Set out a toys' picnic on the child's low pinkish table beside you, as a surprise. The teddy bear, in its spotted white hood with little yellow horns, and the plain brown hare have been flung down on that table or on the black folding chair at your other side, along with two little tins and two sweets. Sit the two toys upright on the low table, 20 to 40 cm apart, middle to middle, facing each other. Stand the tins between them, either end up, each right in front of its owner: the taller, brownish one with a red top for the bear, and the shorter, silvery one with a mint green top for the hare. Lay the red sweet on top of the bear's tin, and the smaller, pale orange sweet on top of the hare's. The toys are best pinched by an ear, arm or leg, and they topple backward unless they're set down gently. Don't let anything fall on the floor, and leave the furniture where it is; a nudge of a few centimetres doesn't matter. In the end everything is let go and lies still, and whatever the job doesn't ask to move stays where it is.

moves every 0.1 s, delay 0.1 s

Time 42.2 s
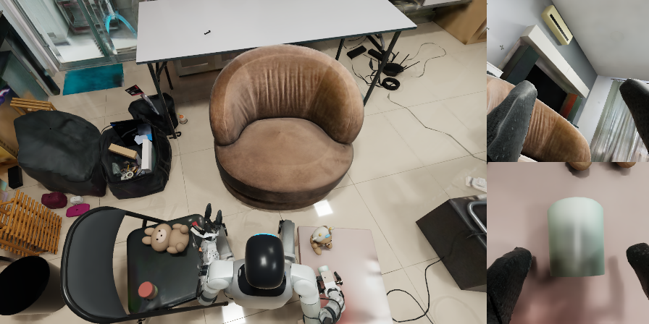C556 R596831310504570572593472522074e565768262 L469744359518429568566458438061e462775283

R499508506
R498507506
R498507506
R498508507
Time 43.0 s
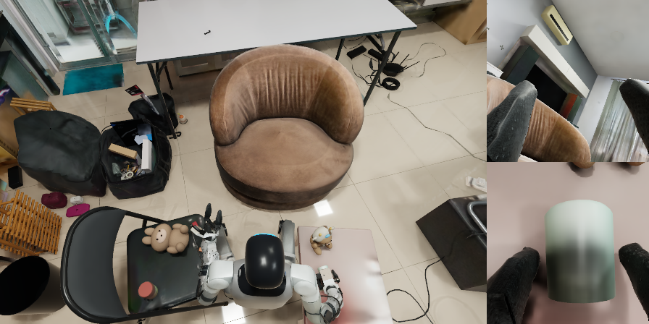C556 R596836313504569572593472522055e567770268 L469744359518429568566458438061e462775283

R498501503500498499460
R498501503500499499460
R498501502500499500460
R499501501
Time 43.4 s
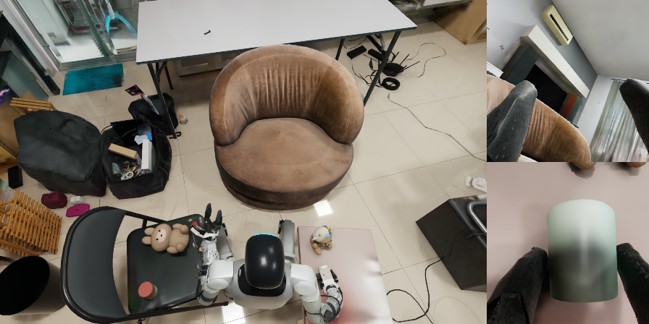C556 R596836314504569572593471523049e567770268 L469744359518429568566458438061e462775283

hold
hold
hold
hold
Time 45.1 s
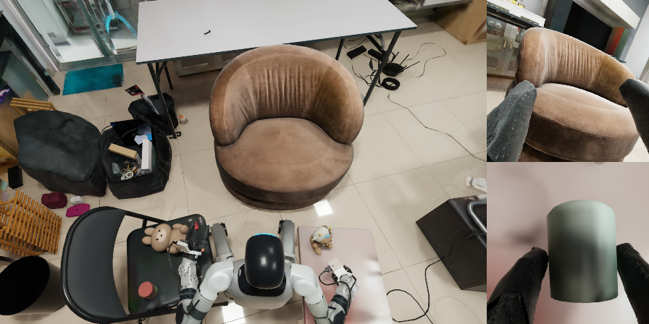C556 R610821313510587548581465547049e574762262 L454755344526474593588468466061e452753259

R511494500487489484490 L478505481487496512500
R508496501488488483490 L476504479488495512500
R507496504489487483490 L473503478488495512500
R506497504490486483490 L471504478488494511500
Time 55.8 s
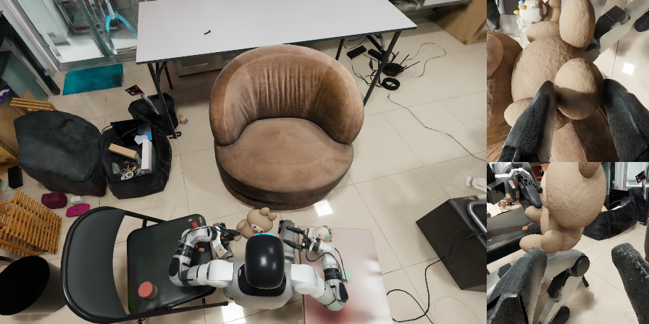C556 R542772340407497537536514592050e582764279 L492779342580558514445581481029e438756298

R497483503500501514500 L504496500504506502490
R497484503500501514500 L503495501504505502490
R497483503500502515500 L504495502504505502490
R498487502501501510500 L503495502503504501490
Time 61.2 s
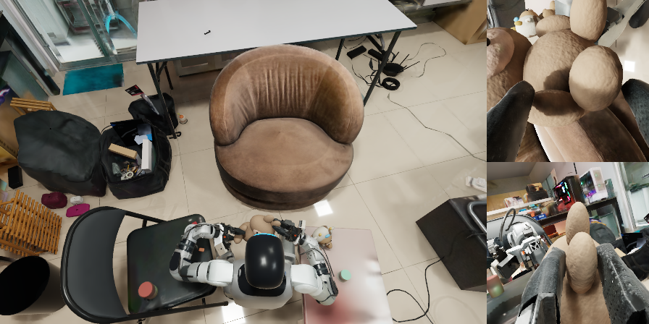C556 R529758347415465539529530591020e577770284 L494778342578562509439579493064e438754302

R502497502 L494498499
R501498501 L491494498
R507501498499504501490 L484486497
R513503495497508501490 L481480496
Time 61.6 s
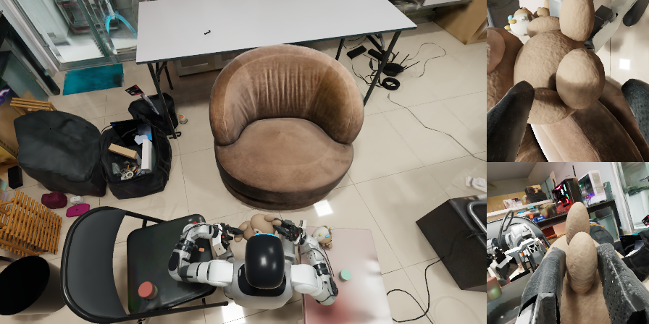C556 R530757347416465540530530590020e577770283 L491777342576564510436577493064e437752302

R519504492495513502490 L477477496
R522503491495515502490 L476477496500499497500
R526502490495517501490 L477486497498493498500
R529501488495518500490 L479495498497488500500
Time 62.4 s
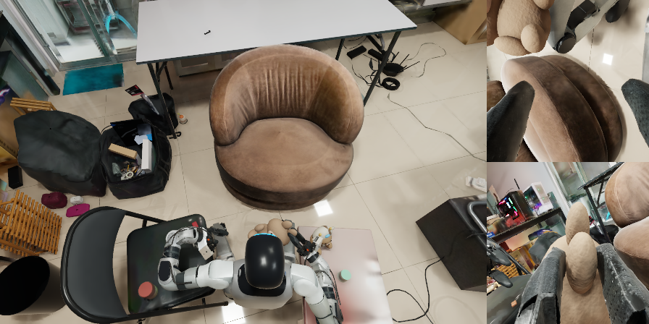C556 R548761339438475574561544566020e574761261 L474774337570569518436572474066e433742291

R533497484492520496490 L471503490493481506506
R533496484492520495490 L471503489493481506500
R534496484491519494490 L471502487493481506500
R534495484490519493490 L471501486493481507500
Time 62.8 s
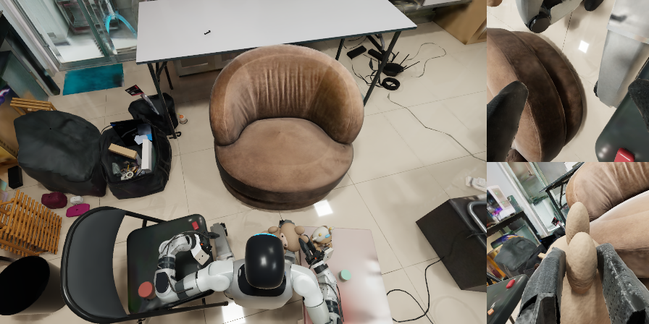C556 R559762333457487590577547543020e570751250 L463777333559577525439563452074e434739281

R535495484490519493490 L470500484492481508500
R535494484490519493490 L470500483492482508500
R536494484490519493490 L471499481491482508500
R537494483489519493490 L471498480491481508500
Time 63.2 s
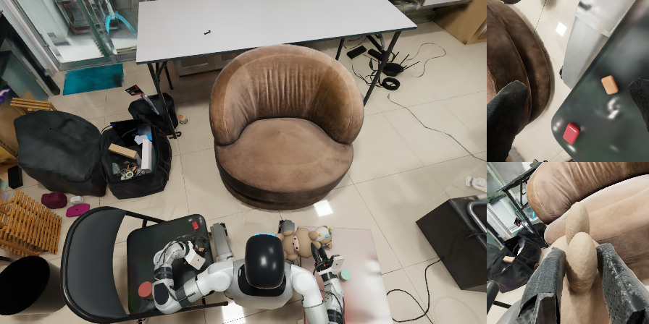C556 R571760327478502598587545518020e565739244 L453778326545585528445550433074e436736272

R539493483489520493490 L471496478491481508500
R540493483489520494490 L471495478492481509500
R542493483490520494490 L471494478493482509500
R543494482491520495490 L472493478493482509500
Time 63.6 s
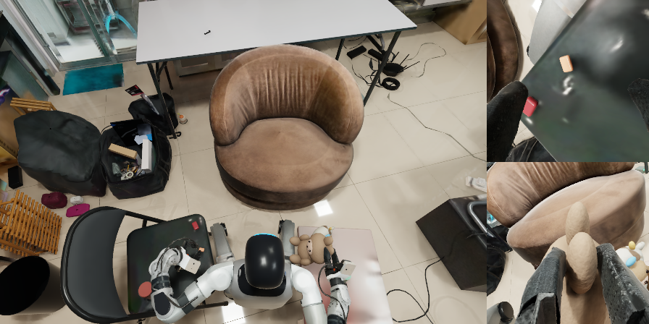C556 R584758322502515599591540492020e562730242 L443778319529592526457537418074e439732266

R531497486493515496490 L480494485495487506500
R532499483493516495490 L481494485495487507500
R536500480492517494490 L478493482494486508500e508483491
R532500481493515494490 L481494483494488507500e507482493
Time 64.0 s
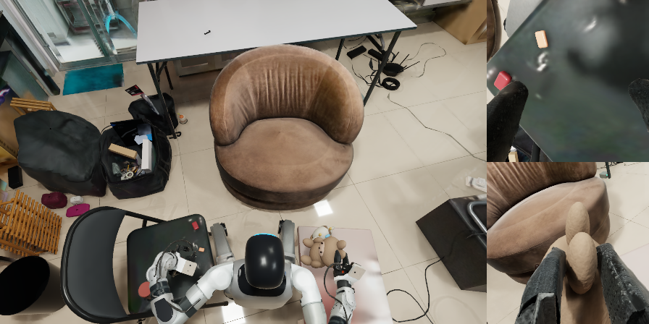C556 R594756318520521596590535473020e560725241 L436776313517596524467528410074e442730262

R534500479493515493490 L479494484494488508500
R536501476493517491490 L477494484494486509500
R532501478494515492490 L480496484495488508500
R532502475494515491490 L479497482494487508500
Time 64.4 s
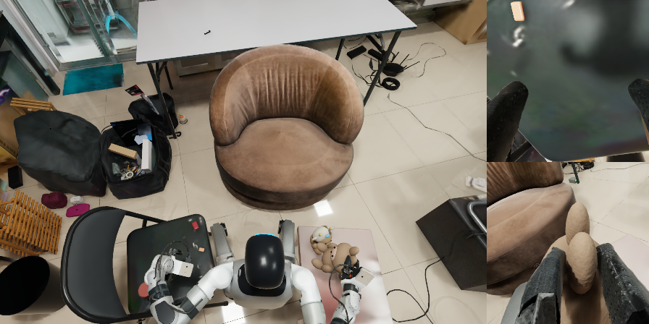C556 R604756312537525589586528457020e559724241 L429774309505598520478520405074e444725259

R535503472493516490490 L476497480493486509500e506487496
R530503475493514490490 L479498482494487508500e506485497
R530506473493515490490 L478498482495487508500
R531508470493516489490 L476499481495486509500
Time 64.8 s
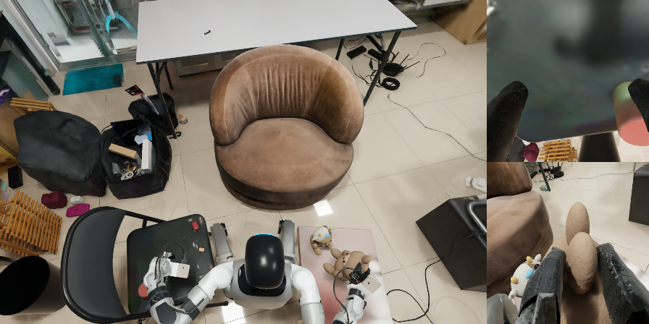C556 R613757306553525581579520442020e558726241 L423773304495599514489513402074e445722258

R527508472493514491490 L478499482495487508500
R525512470492515491490 L477501479494486508500
R525516468492516491490 L475503477493485509500
R522515470492514491490 L477503478494487507500
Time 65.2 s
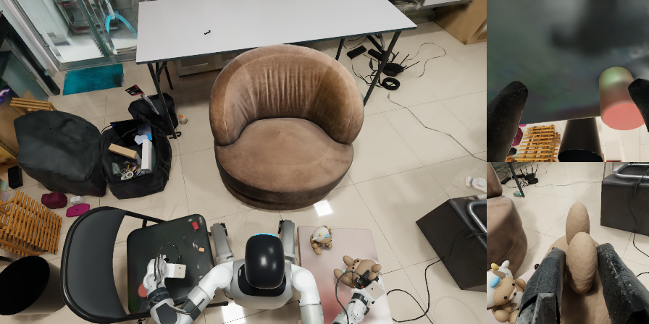C556 R621761299567523571570512430020e557730240 L417773301485598510501510400074e446722257

R518522471491514492490 L478506477494487507500
R515527473491514492490 L478507477494487507500
R515531473491514493490 L478507476494487508500
R510519479491509495490 L485504481495491506500
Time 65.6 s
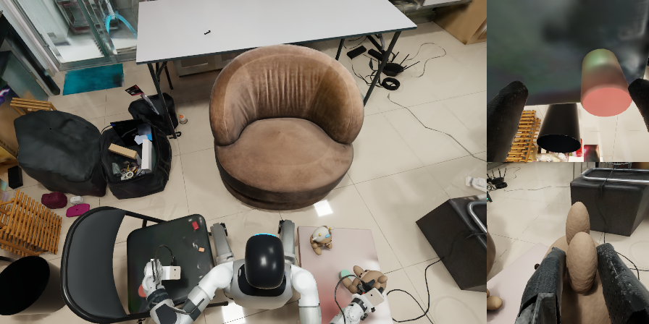C556 R627769292579522558558505419020e556738241 L410775296477597503513506401074e446722257

R505517485492507496490 L488504483496493505500
R502516490493505496490 L489505484496494504500
R501519491493505497490 L489505484496494504500
R501516491493504497490 L489504484496494504500
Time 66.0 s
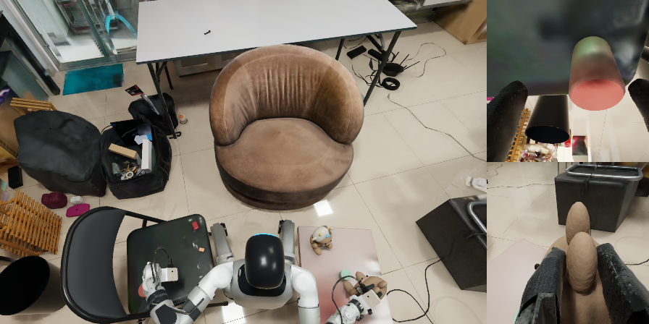C556 R628777289583522550552500414020e556744243 L407777293472596499519504402074e446723257

R501513491494503497490 L491503486496495503500
R501510492494503497490 L492502487496495503500
R501508491494503497490 L493502488496495503500
R501508492494502498490 L493502488497496503500
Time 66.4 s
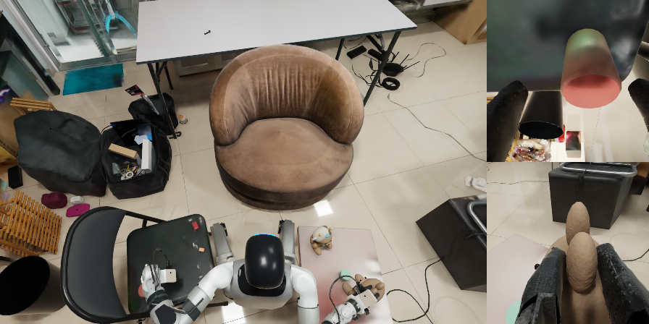C556 R628781289585523547549498413020e555748244 L405778291470595496523503403074e446724257

R501508492495502498490 L493502488497496502500
R501507493495502498490 L494501488497496502500
R501504493495502498490 L495500489497497502500
R501501492495501498490 L496500490497498502500
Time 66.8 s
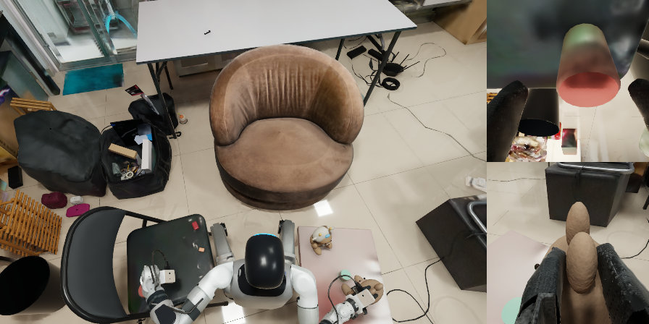C556 R628784289586523545547496412020e555750245 L403779290468595494525503403074e446724257

R502500492496501498490 L497500491497498501500
R501500493496500498490 L498499491497498501500
R501499493496500498490 L498499492498498501500
R501499493496500498490 L498499493
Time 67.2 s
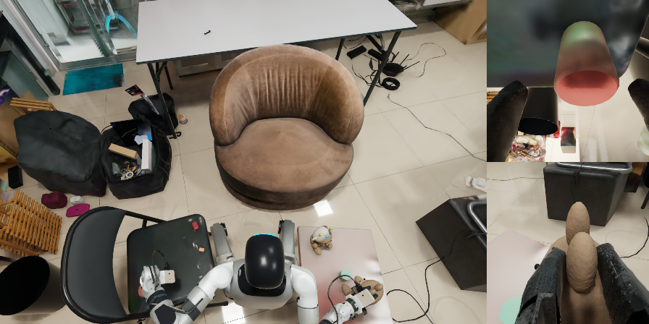C556 R628785289586523544547495412020e555750245 L403779289468594493525502403074e446724257

R501499494497500498490 L498499496
R501499495 L499499497
R501499497
R501499498
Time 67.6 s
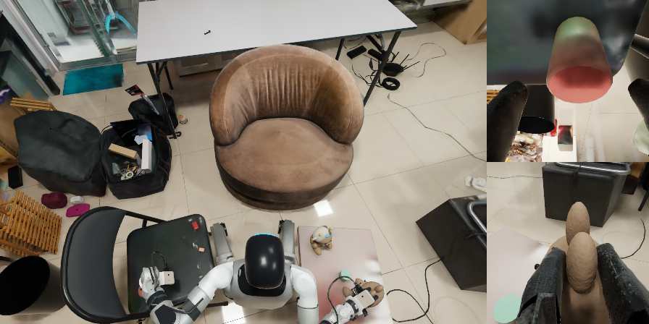C556 R628785287587523544547492412020e555750245 L402779288467594492527501404074e446724257

hold
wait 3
R500507500 L496509499
R500513501500501501490 L493516497
R500514501 L494518495
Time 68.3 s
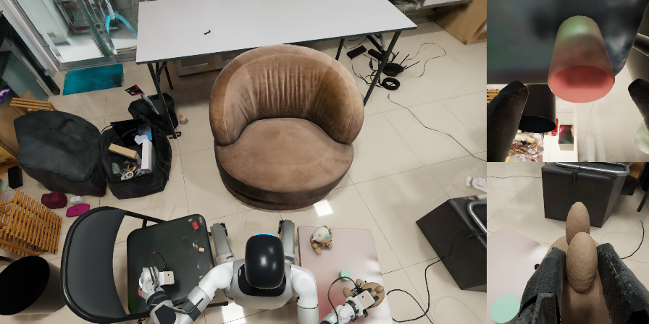C556 R628785287587523544546492412020e555750245 L402780288466594493526502404074e446724257

R499514502 L495516495498499499500
R499512501 L496515497
R498512502 L496514498
R498510502 L497512497
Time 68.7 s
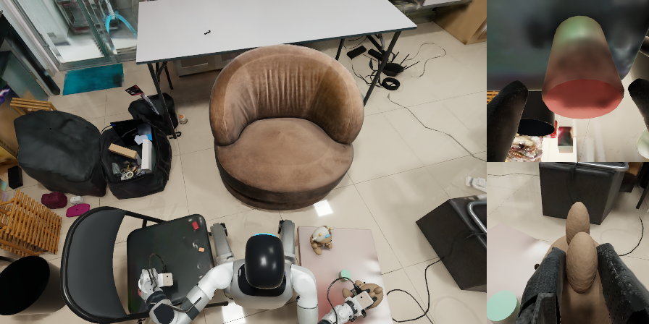C556 R628789286587524543545492411020e555753246 L400785287467594492527501404074e444727259

R498509502 L497510497
R499508502 L498509498
R499508502 L498509498
R499507503 L499508499
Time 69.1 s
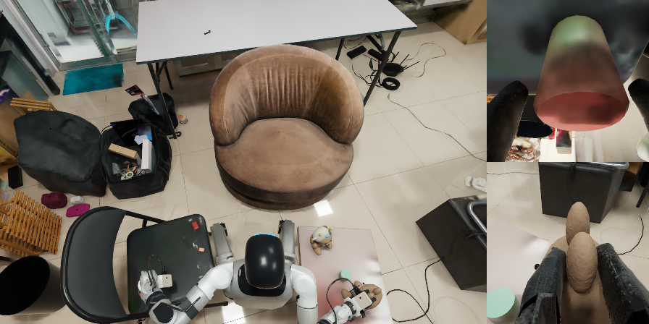C556 R628792286587524542545492411020e555755247 L398788286467594492527501404074e443728259

R498506503 L499507499
R498504503501500500530 L500505500499501499460
R498503503501500500530 L500503500499501499460
R498503503500499501524 L500502500499501499460
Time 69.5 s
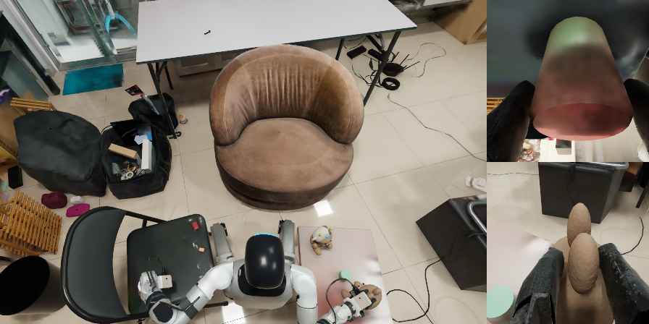C556 R628793286588523542545492411034e555756248 L398789286467594492527501404060e443729260

R498504502500499502506 L501502500500500499460
R498504502 L501502500500500499460
R499504502 L501502500500500499460
R499503501 L501502500
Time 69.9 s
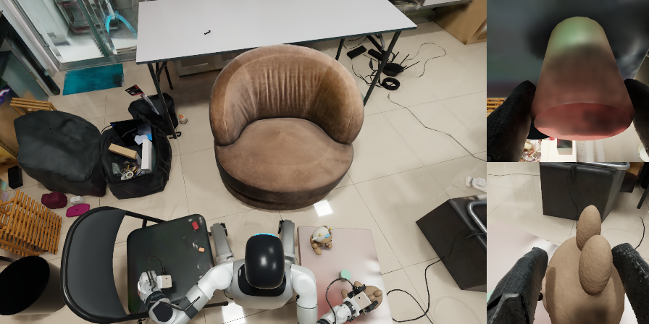C556 R628793287587523543546492411049e555756248 L398789286467594492527501404059e443729260

L502502500
L502502500
L502502500
L501501500
L502501500
L502502500
L502502500
hold
L501501499
hold
L501501499
L502501500
L502501500
R490497494 L501490500
R479494488 L500478500
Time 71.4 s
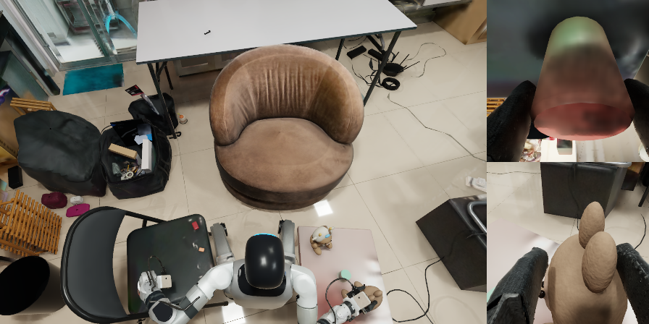C556 R628794287587524543546492412049e554755248 L398789286467594491527500404059e443729260

R469490491500497501500 L508477511505502497490
R465489499501493502500 L515481525510504494490
R466491512502488505500 L524489533513507490490
R469494521504485507500 L528491534514508488490
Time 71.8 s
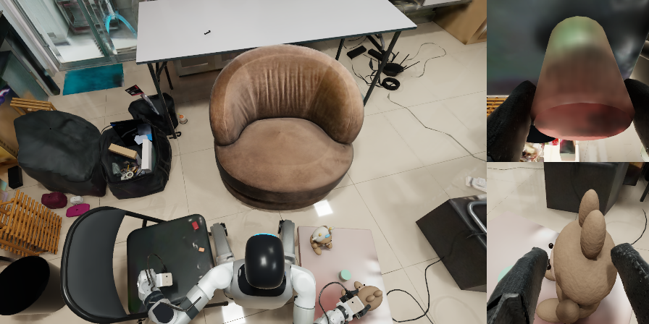C556 R618792283585527546549494413049e548751245 L401784289472596496524503403059e444726259

R479496519503488506500 L521493525510506492490
R479498518503488508526 L522492524510507492490
R476498519503487509526 L525491526511508491490
R479498516503489508515 L522492522511507492490
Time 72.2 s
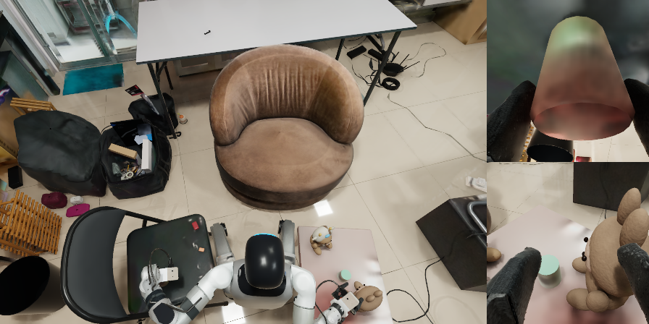C556 R610790290574531559562501422066e547746243 L410782297484598508517511402059e444726259

R477498517504488509500 L525491523511508491490
R474497519504487510500 L528491526512509490490
R477497516503489508500 L525492524511508491490
R475498518504489509500 L526493524511508491490
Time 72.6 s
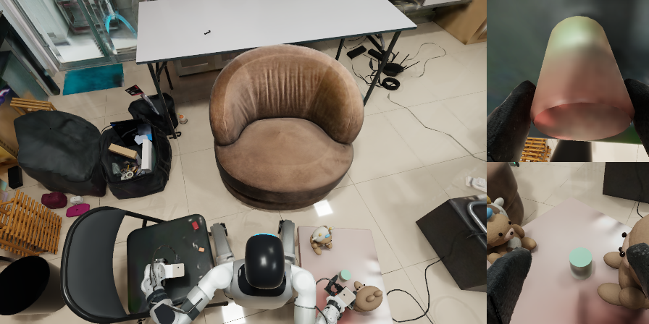C556 R602789297561535571573511432074e548743242 L419780304497598520510520403059e445726258

R472498520504487511500 L529494526512508490490
R476498517504489509500 L525495523511507491490
R475498518504489510500 L528497522511508490490
R472499520505488511500 L531498524512509489490
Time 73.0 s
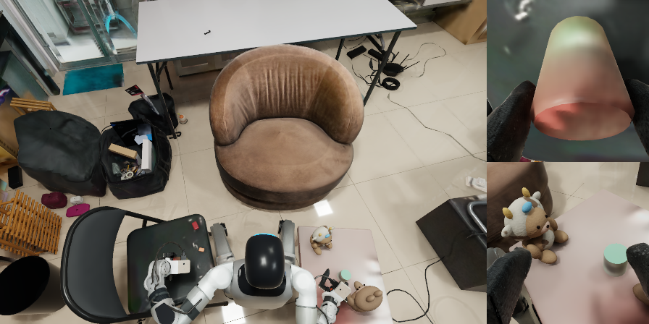C556 R595788303547537581580521444074e550740241 L427779311509595531504530405059e444728258

R476499517504489510500 L527498521510507491490
R475499517504489510500 L529498520510507490490
R472498520505488511500 L532498523510508489490
R475498518504490509500 L528498520509507490490
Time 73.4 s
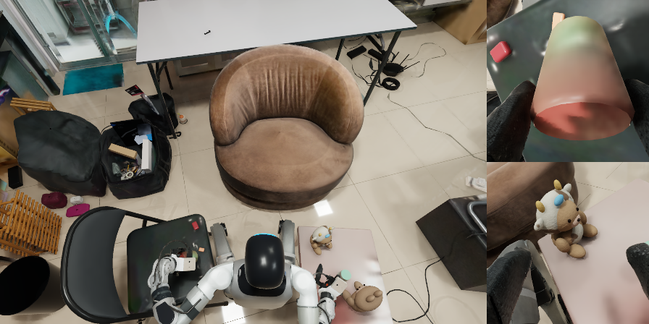C556 R587788309531537588584533457074e552740241 L436780318522589539499541409059e443731259

R474498518504489510500 L530498520509508490490
R471498520505487511500 L533497521510509489490
R475498517505489510500 L529497519509508490490
R474497516504489510500 L531496519509508490490e496515507
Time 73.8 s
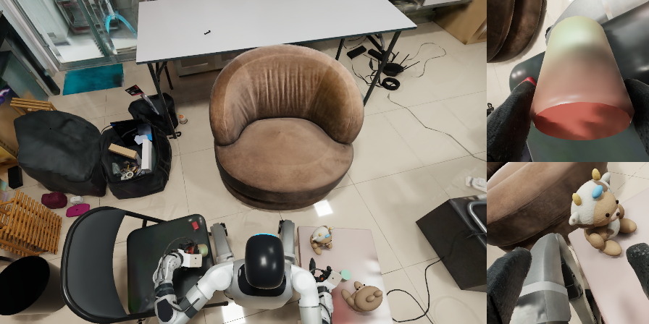C556 R578787316514535593585544471074e556741242 L446780324535582545496550413059e442734262

R471496518504487511500 L534496521510509489490
R474496517504488509500 L530496518508508490490
R473496516504487510500 L530497516507508490490
R470496517504485510500 L533495519509508490490
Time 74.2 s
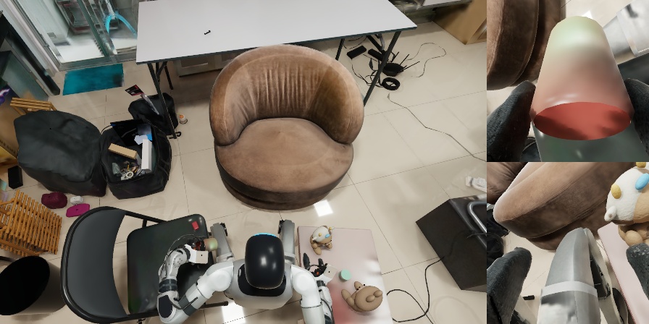C556 R571786322497531595584553485074e561743244 L456779331548573549494558419059e440739265

R475496514503488509500 L528494516508507491490
R473496514504488509500 L529495516508507491490
R469496516504485511500 L532494519510508490490
R475496513503488509500 L525494515509506492490
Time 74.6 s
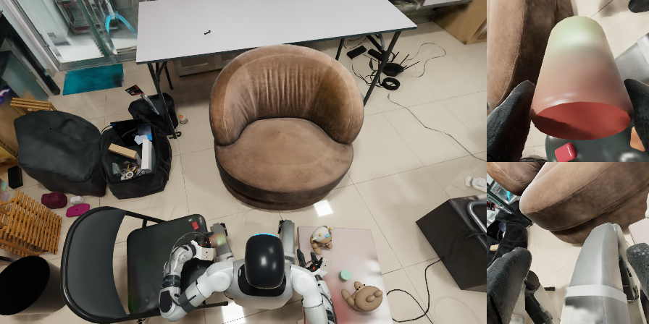C556 R563785328479525595580561501074e566747246 L465778336559562551495566425059e439744269

R476499510502488510500 L525495514508506492490
R473498512504486511500 L528494517510506490490
R466497517506482513500 L534491523513507488490
R466498516505482514500 L534493521513507488490
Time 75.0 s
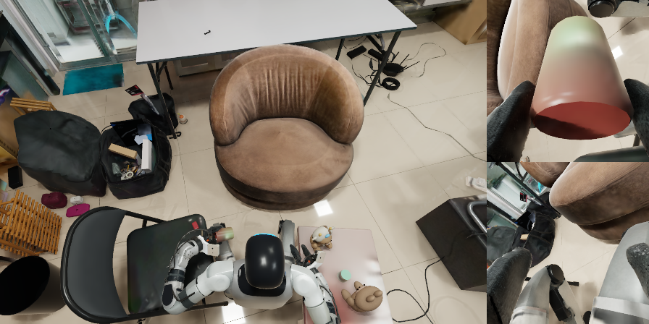C556 R554783333461516591571568518074e571752252 L474776343569549553498575434059e439750274

R466498516504482515500 L534493520512507488490
R467497515504482515500 L534494519512507488490
R467496515504482515500 L535494518511507489490
R467495515504482515500 L535494516511507489490
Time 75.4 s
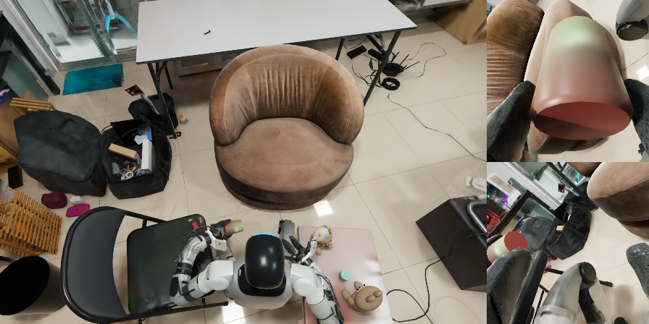C556 R544782340441502581554575538074e575761262 L485775351578531554505583445059e442759282

R467494515504481515500 L535494514511508490490
R468493515504481515500 L535495513511508490490
R469491513503482514500 L533495509510509492490
R473491511502485512500 L530496505508508494490
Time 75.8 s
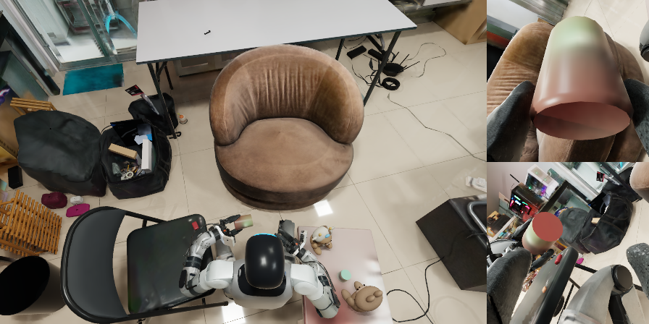C556 R534779346426486566532579553074e576768274 L496774356584515552512588454059e447767290

R477492508502487510500 L525495502507507495490
R485494504501492506500 L517494501505505496490
R487494503501493505500 L513493500505504497490
R487492504502493505500 L511492500504504498490
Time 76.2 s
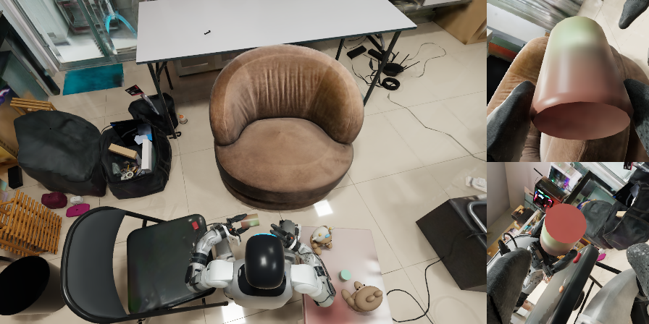C556 R528778349420478556518580557074e575771283 L503775357587509548514589458059e451770294

R486491506503492505500 L512491501505504497490
R488492504502493505500 L511491501505504497490
R489492503502494504500 L511491501504504497490
R489491503502494504500 L510491500504504497490
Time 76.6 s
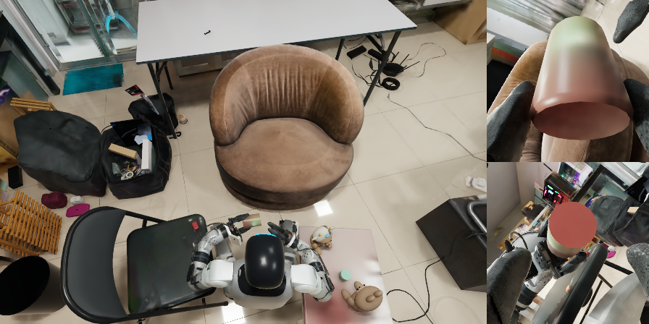C556 R525776351417475550511580559074e575772288 L505775358589507546514590459059e453771296

R488491504502494505500 L510491500504503497490
R490492503502495504500 L509491500504503497490
R492493502501496503500 L507490500504503498490
R494494501501497502500 L506490500504502498490
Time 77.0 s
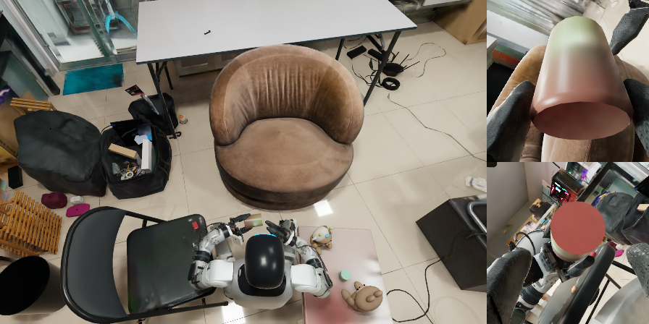C556 R523775352416472546506579560074e574773291 L506775358589506545515590459059e453772297

R495494501502498502500 L505490499504502498490
R496494501502499502500 L505490500503502498490
R496493501502499502500 L504490500503502498490
R497495501 L504492499502502498490
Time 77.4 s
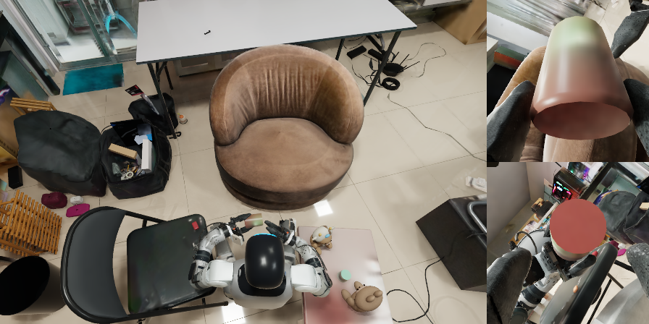C556 R523775352415471545505580560074e574773291 L507774358590505544515591461059e454772297

R497496500 L502494499
R498497500 L502496500
R499498500 L501498500
hold
